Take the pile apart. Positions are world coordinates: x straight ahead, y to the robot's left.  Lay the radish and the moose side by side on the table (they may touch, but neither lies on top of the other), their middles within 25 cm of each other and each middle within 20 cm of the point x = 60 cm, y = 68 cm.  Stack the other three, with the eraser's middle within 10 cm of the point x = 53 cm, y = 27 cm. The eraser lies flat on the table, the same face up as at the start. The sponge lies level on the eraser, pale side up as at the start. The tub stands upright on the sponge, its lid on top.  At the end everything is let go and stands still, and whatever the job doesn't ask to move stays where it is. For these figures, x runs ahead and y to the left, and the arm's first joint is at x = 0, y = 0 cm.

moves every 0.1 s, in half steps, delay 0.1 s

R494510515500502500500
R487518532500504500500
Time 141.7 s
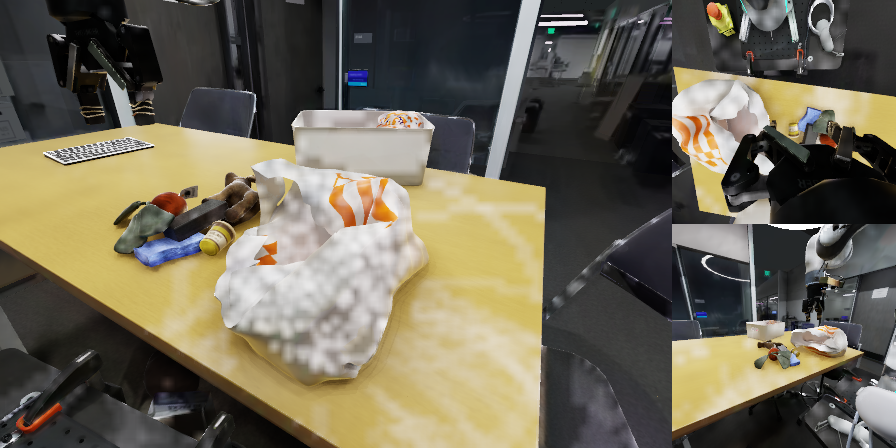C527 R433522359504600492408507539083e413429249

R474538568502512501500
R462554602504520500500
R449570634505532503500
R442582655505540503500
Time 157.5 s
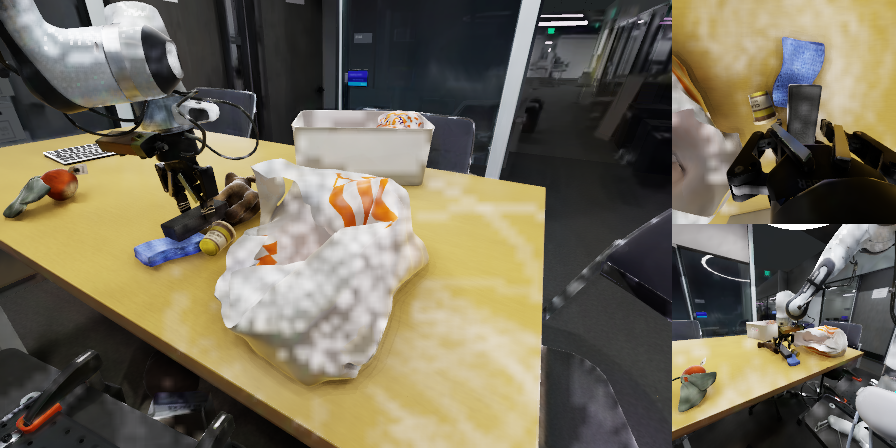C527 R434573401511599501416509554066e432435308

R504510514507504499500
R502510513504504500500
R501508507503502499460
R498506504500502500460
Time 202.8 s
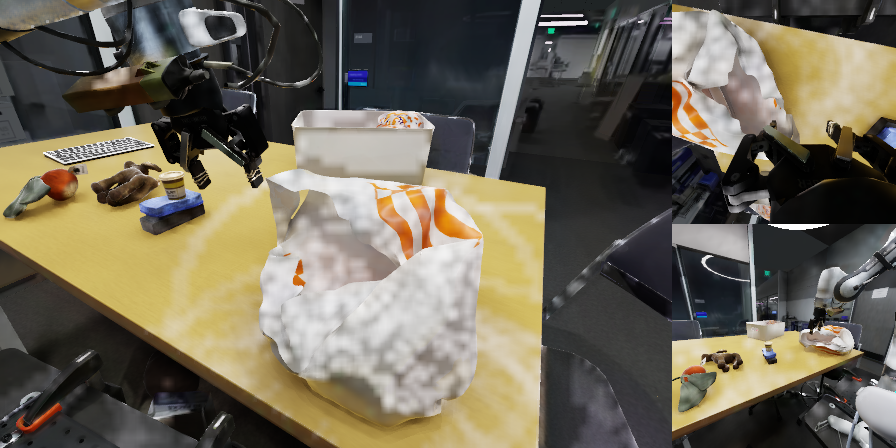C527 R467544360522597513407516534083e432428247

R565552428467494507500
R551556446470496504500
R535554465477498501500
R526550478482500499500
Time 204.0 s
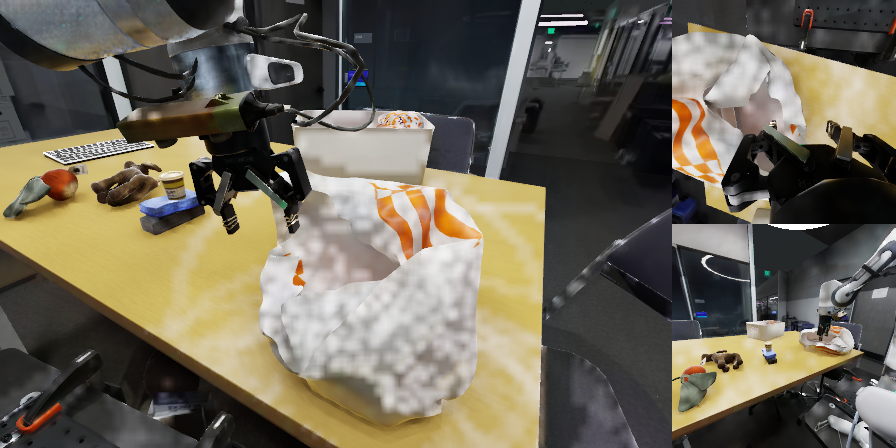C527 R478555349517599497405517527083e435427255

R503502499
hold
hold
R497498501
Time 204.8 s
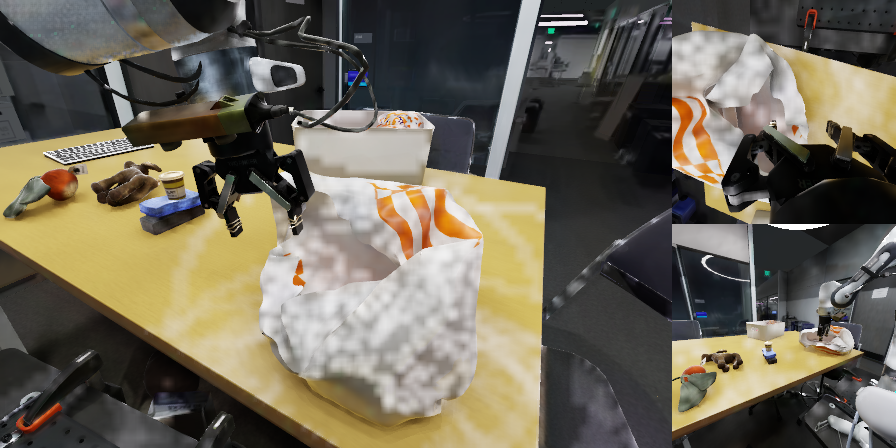C527 R479555348518598496405518526083e435427256

R501510498
R501516498
R503520499
R502524501
R503526504
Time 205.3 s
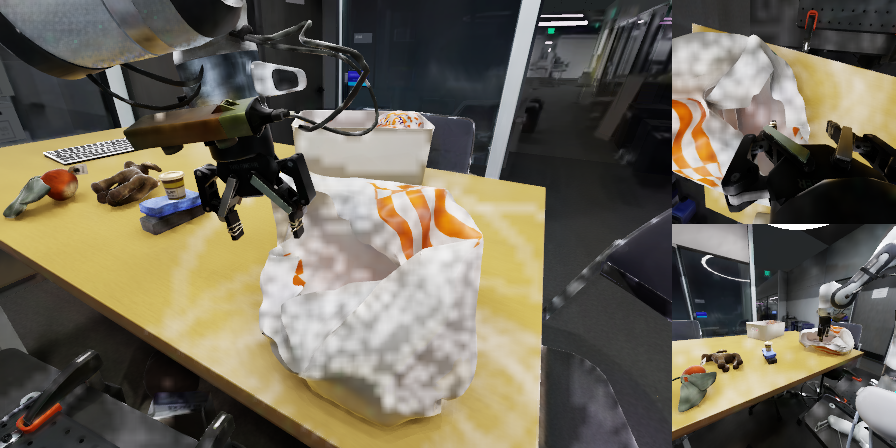C527 R480556348518598495405519526083e435426257

R501528503
R501528503
R499524502
R500524500
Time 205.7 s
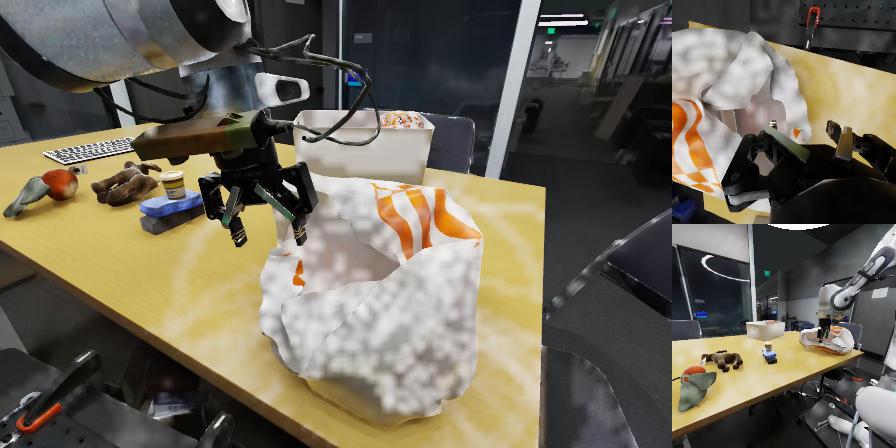C527 R480559348518598495405519526083e436426260

R500524500
R500526500
R498528499
R498524499
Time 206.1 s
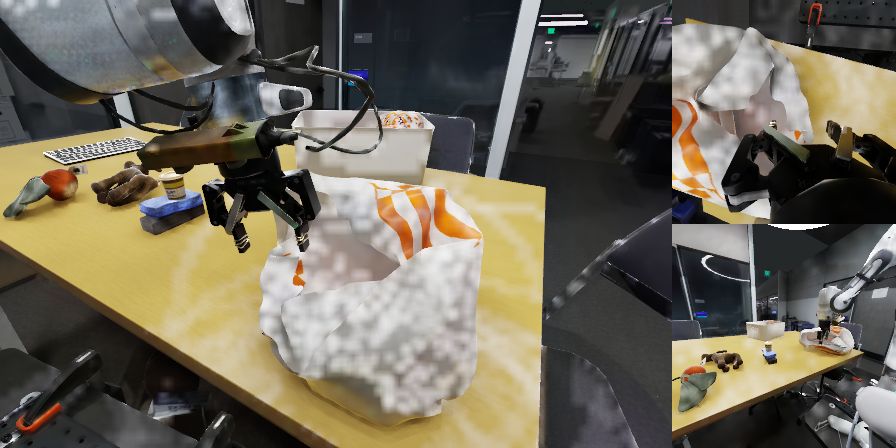C527 R481562348518598495405519526083e436426263

R498524499
R498524499
R498526499
R498528499
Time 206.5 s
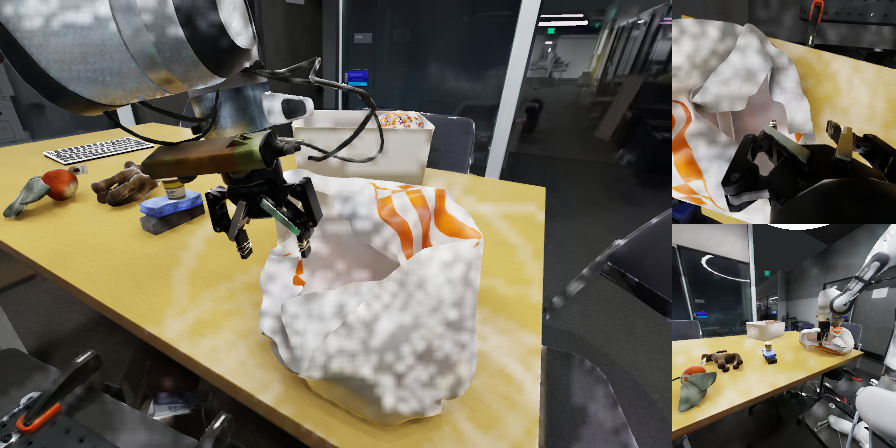C527 R482564348518598494405519526083e437426266

R496526498
R496526498
R496526498
R499526497
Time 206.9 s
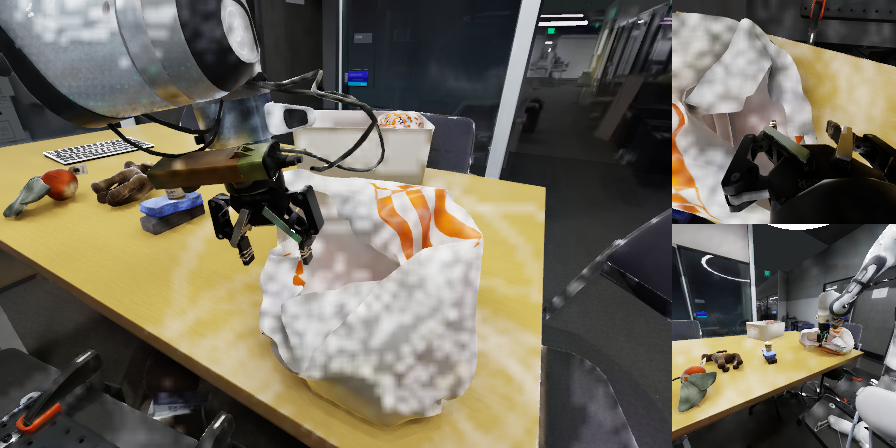C527 R482567348518598494405519526083e437426269

R499526497
R497520496
R496514498
R494510499504502502460
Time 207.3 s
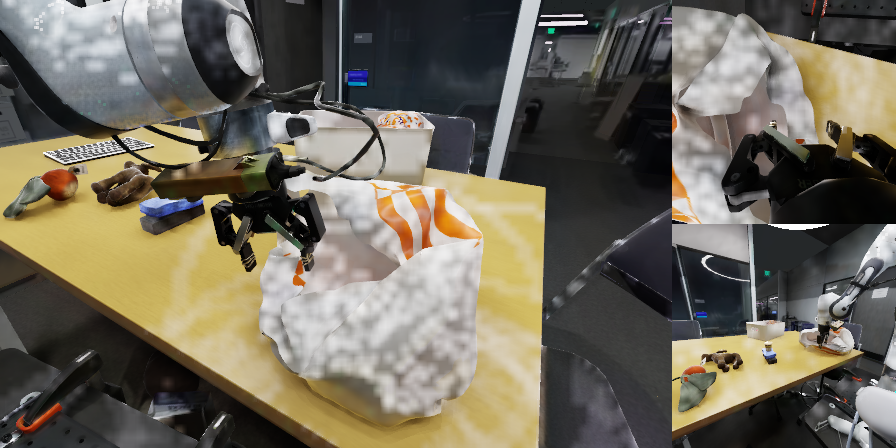C527 R483569348518598494405519526083e437426272

R496506500504502502460
R496506500504502502460
R494506499504502502460
R494506499502502501460
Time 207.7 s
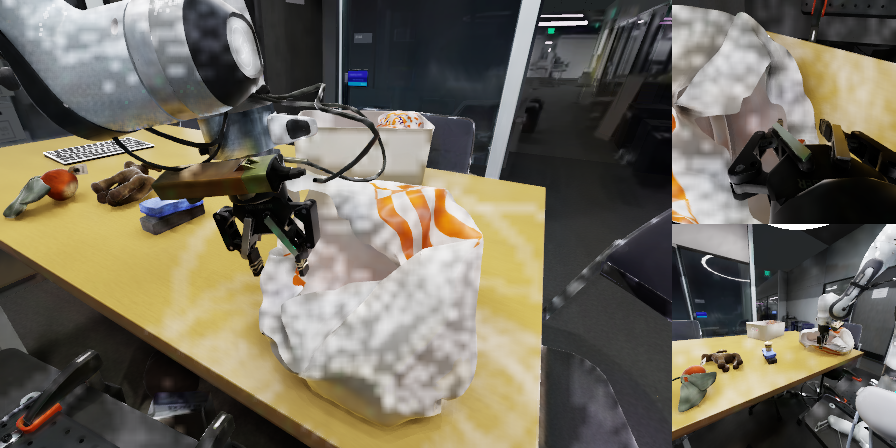C527 R483570348518598495405519526058e437426273

R495506497502500501460
R496504495502500501460
R497504496500500500460
R498504495500500500460
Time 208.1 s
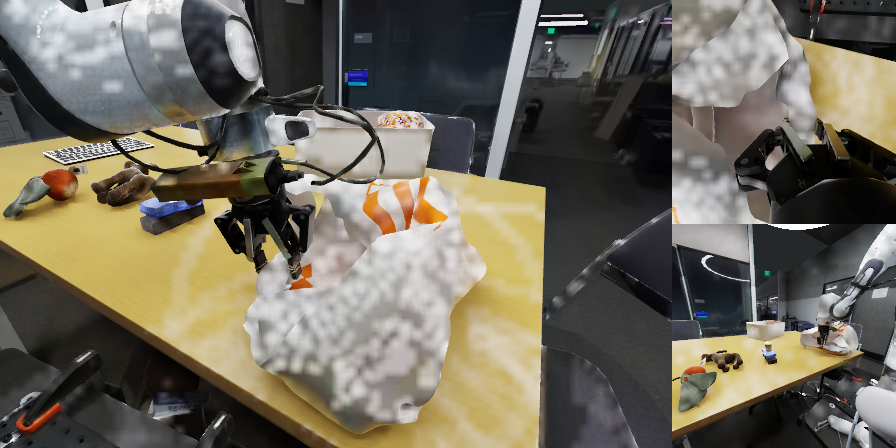C527 R482570349518598496405519526043e437426273

R498504495500500500460
R498504495
R498502495
R499502493
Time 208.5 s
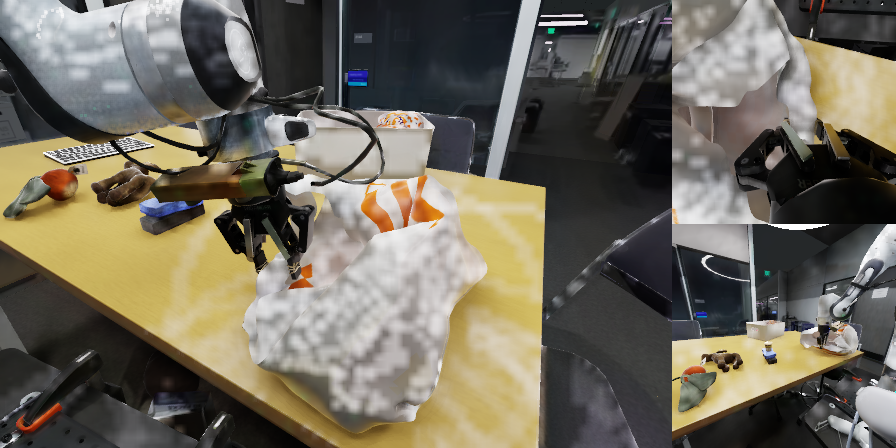C527 R482570349518598496405518527042e437426273

R499502493
R499502493
R499502493
R499502493
R499502493
R499502493
R499502493
R499502493
R499502493
R487500507500498504490
R475498520501498507490
R459494537504496514490
R443492553508492518490
R439488565509488521490
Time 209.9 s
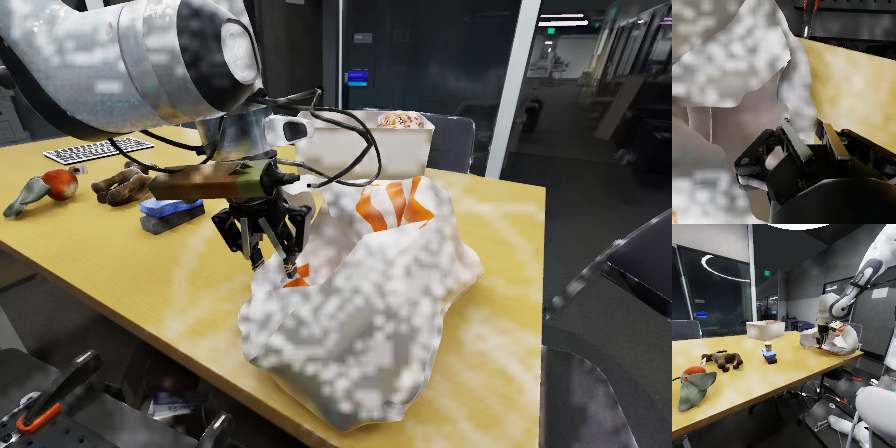C527 R479570350515599498405515528042e437426273

R442486568511486522490
R453484565508486518490
R463484562507488513490
R481486547505490507490
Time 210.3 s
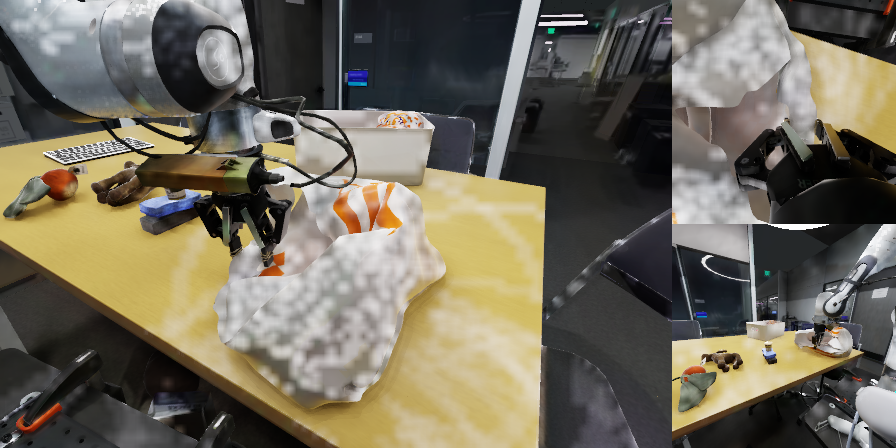C527 R470569358505600503403504525042e437426274

R492488535503492504490
R500490525503492504490
R502490522503492504490
R502490522501492503490
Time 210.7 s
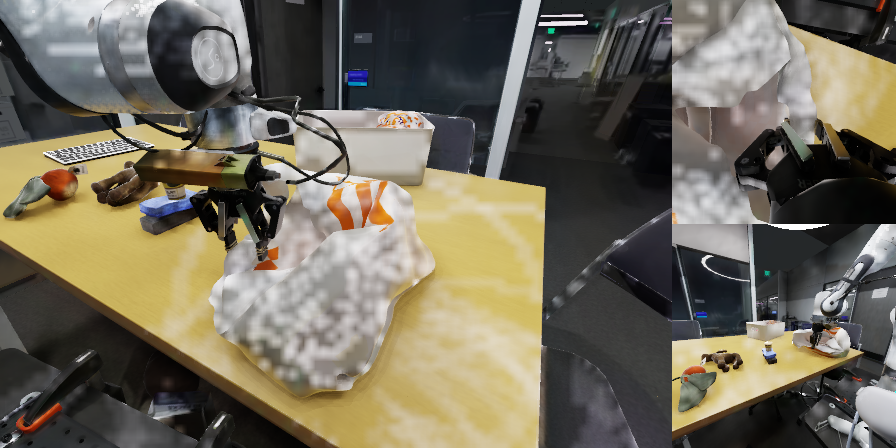C527 R468569360503600504403502524042e437426275

R500490521502494501490
R499492518
R500494512
R500498504
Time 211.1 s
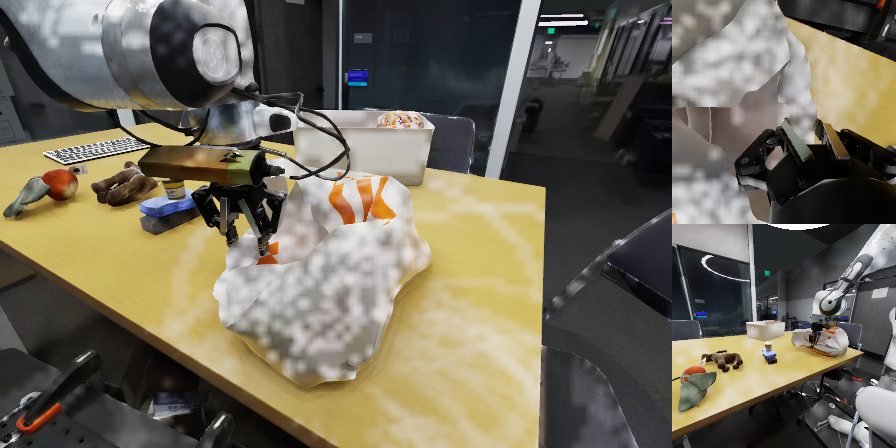C527 R468568363503600505402501522042e437426276

hold
R500500496
R500500496
R500498496
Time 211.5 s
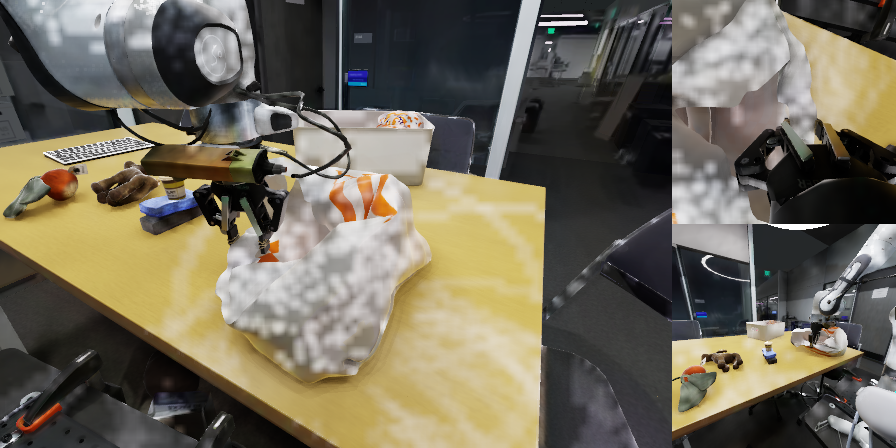C527 R468568363503600505402502521042e437426276

R498498495
R497498496
hold
hold
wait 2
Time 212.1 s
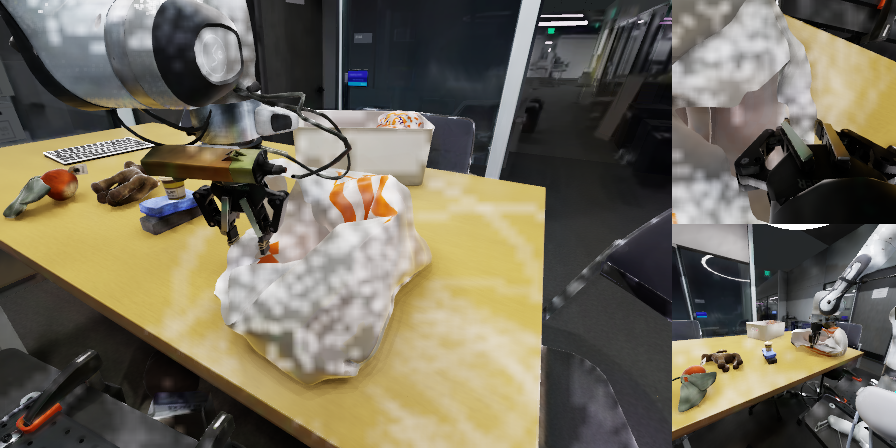C527 R468568363503600505402501521042e437426276

R500498500500500500524
R500498500500500500524
R498498499500500500524
R498498499500500500519
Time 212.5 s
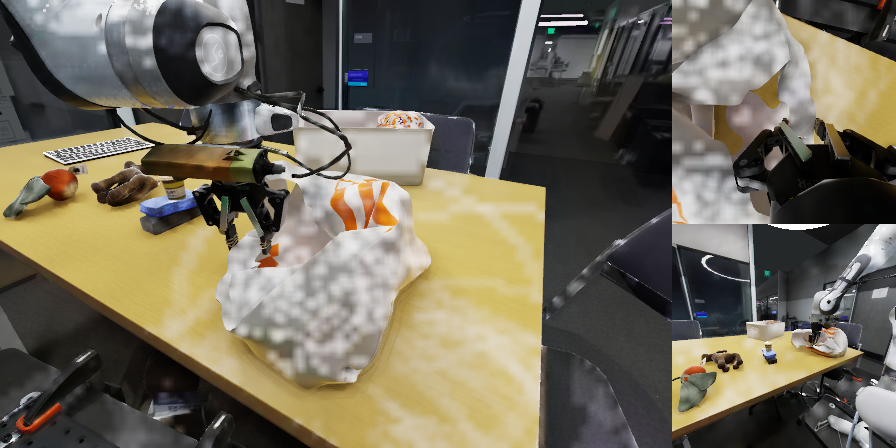C527 R468568363503600504402502521051e437426276

R498498499500500500510
hold
hold
hold
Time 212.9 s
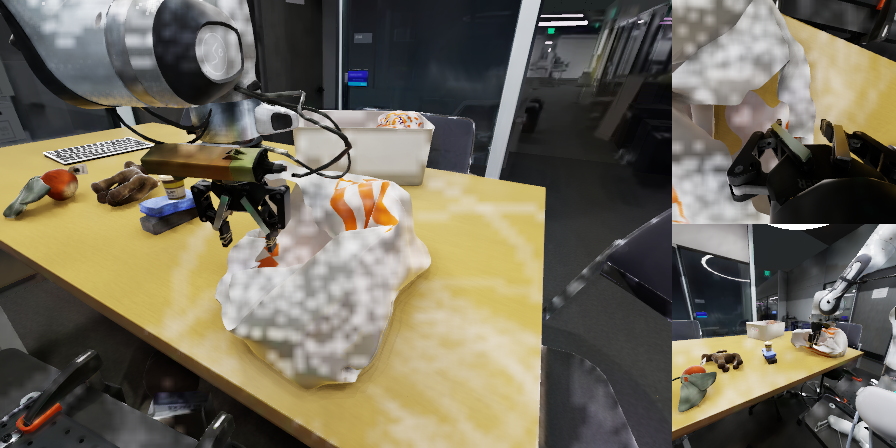C527 R468568363502600504402501521066e437426276

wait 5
R500482500
R500462500
R498434499
R498412499
R486386497503504499517
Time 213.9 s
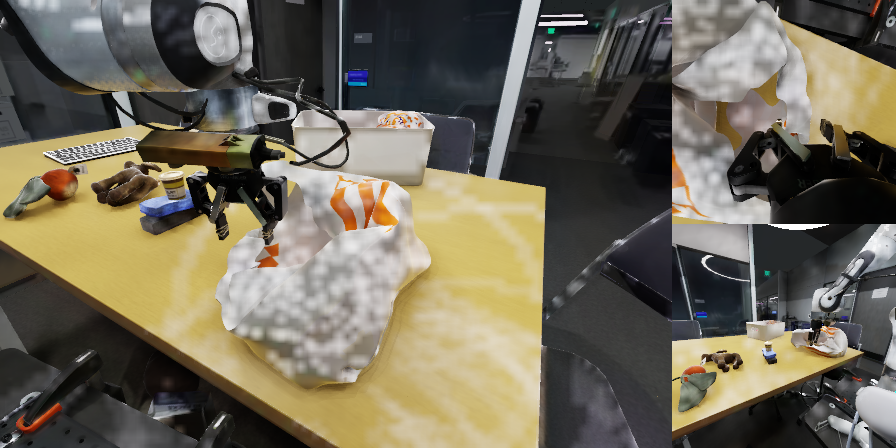C527 R467563363502600503402501520066e437426271

R472368496503504499517
R455368495504504500515
R444376494504504500507
R449406493
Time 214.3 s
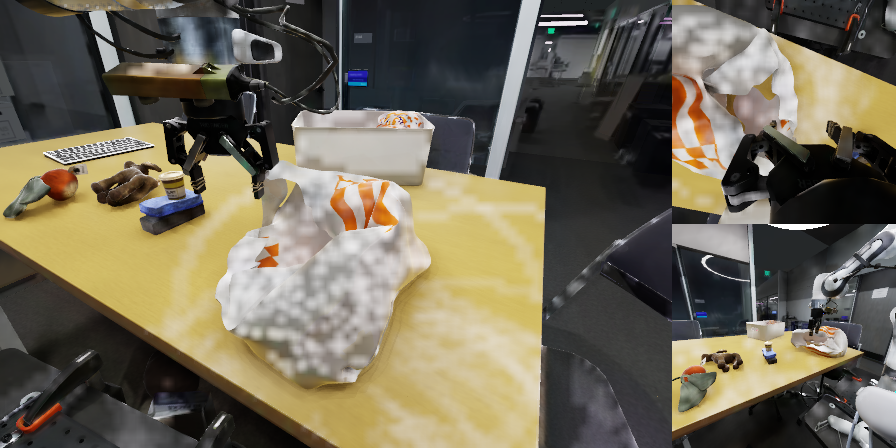C527 R462545363501600504402501520083e437427256

R458432493
R475464495
R487486499
R495498504
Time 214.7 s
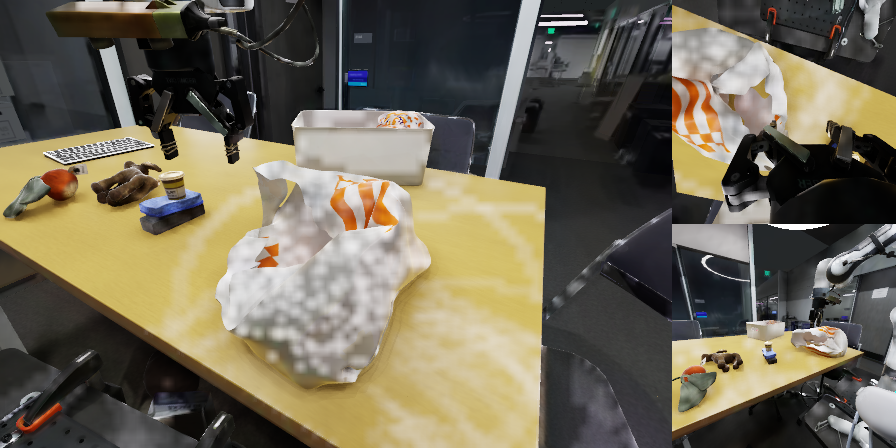C527 R456534362502600505402501520083e437429246

R497504505
R497504505
R497504505
R497504505
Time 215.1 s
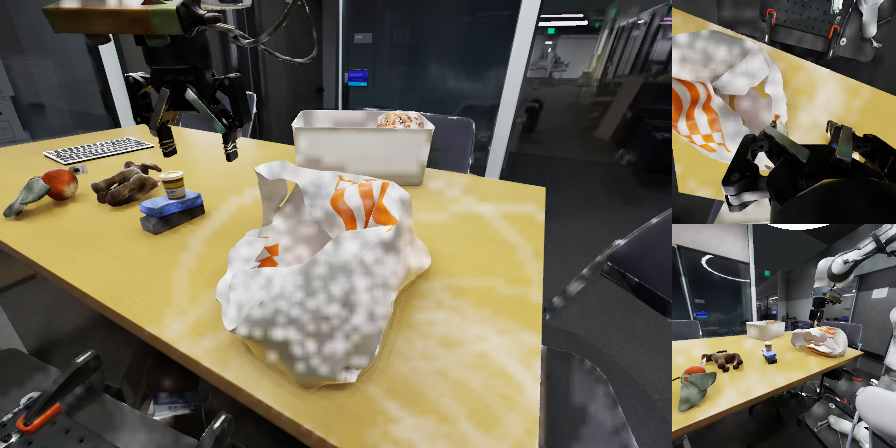C527 R456533362502600505402501521083e437430245

R497504505
R499502506
R500500504
R500498504
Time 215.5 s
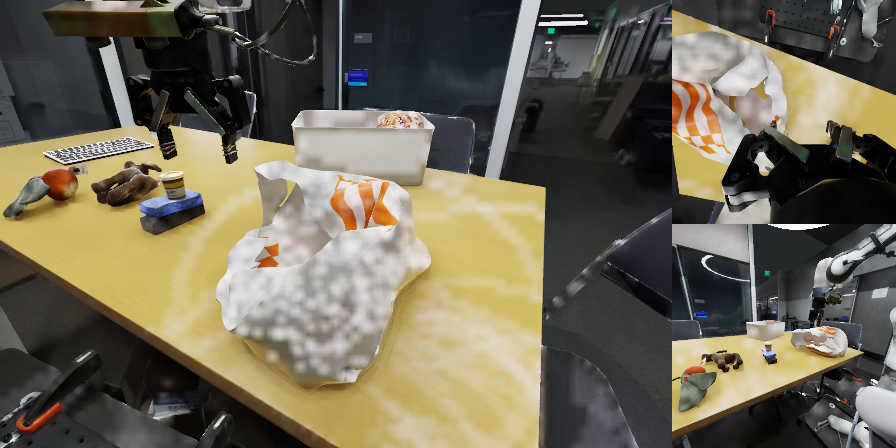C527 R456534362502600504402501521083e437429246

R498498504
hold
hold
hold
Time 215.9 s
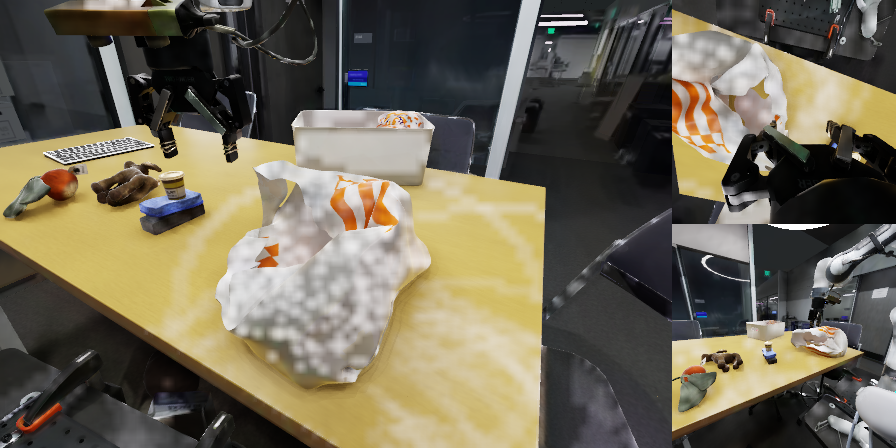C527 R456534362502600505402501522083e437429246

hold
hold
hold
hold
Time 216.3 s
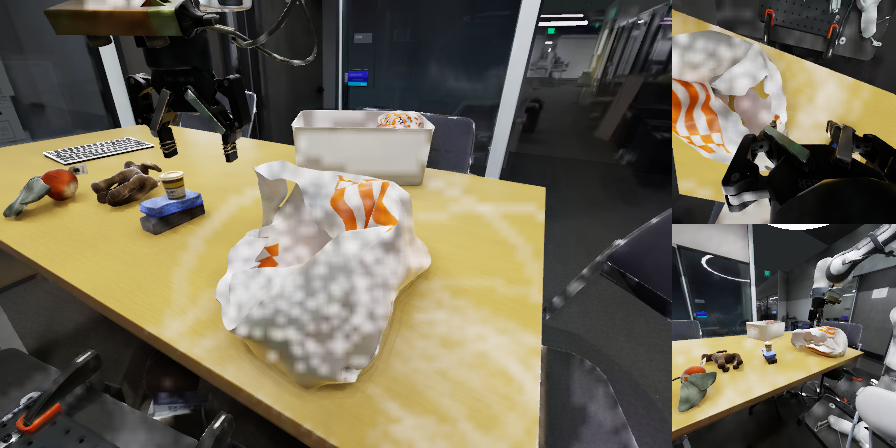C527 R456534362502600505402501522083e437429246

hold
hold
hold
hold
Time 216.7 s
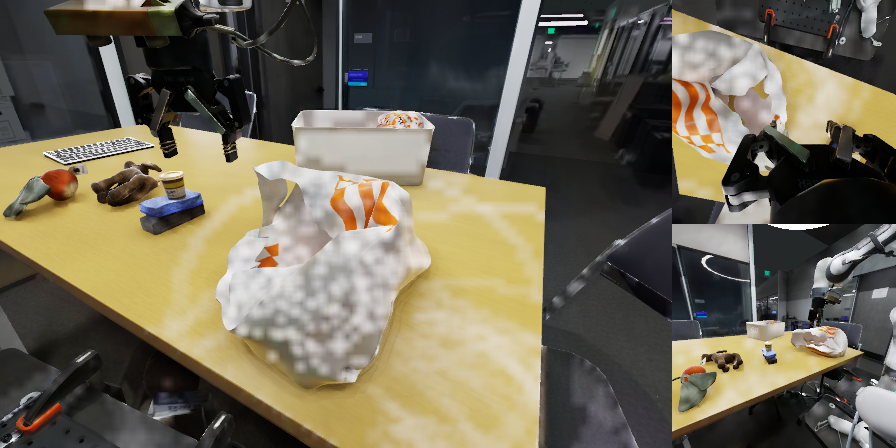C527 R456534362502600505402501522083e437429246

hold
hold
hold
hold
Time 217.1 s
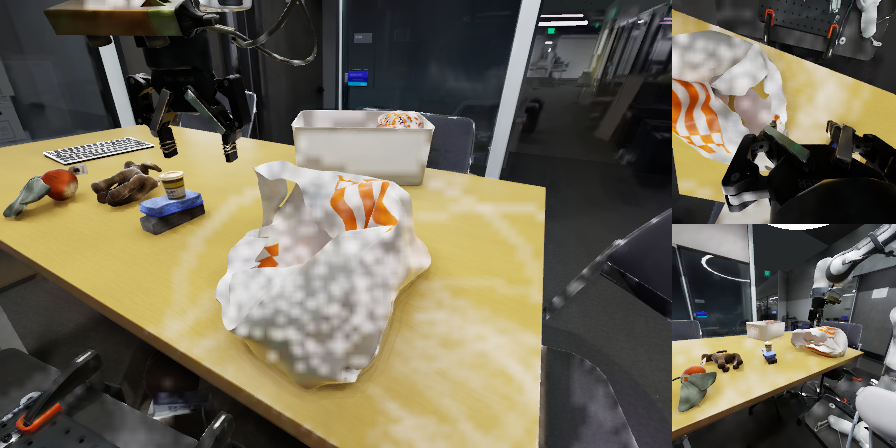C527 R456534362502600505402501522083e437429246

done
